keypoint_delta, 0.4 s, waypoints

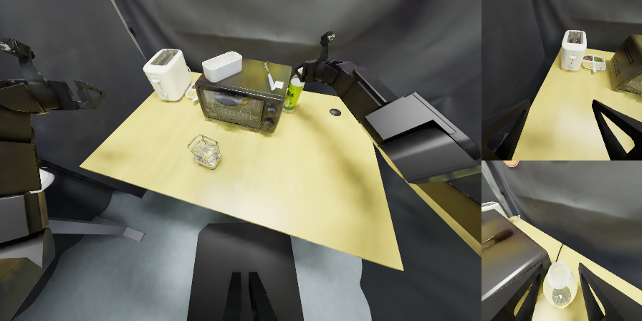R 258 298 612, -38 33 86, 92 2 39, 56. L -472 253 378, 1 50 87, 100 0 -1, 100. Base. Camera 500, 0 87 50, 100 0 0

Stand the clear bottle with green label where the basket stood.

R499502500515501505488500494 L500500500505500500496500500
